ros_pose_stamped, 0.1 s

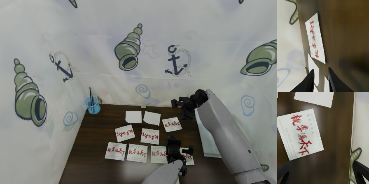R 622 -194 99, 20 28 -94, 98 -5 19, 90. L 485 -128 40, 86 -10 -50, -50 6 -87, 21. Base. Camera 160 60 808, 66 0 -75, 1 -100 0
right_pose: {position: {x: 0.6220, y: -0.1943, z: 0.0989}, orientation: {x: -0.705, y: -0.687, z: -0.172, w: 0.032}}
right_gripper: {position: 0.0900}
left_pose: {position: {x: 0.4851, y: -0.1280, z: 0.0397}, orientation: {x: -0.574, y: 0.648, z: -0.373, w: 0.333}}
left_gripper: {position: 0.0207}
base: {forward: 0.0000, left: 0.0000, turn_left: 0.000}

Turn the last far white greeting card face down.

right_pose: {position: {x: 0.6192, y: -0.1909, z: 0.0955}, orientation: {x: -0.686, y: -0.705, z: -0.171, w: 0.047}}
left_pose: {position: {x: 0.4852, y: -0.1281, z: 0.0399}, orientation: {x: -0.574, y: 0.648, z: -0.374, w: 0.333}}
left_gripper: {position: 0.0216}
base: {forward: -0.0001, left: 0.0001, turn_left: 0.000}
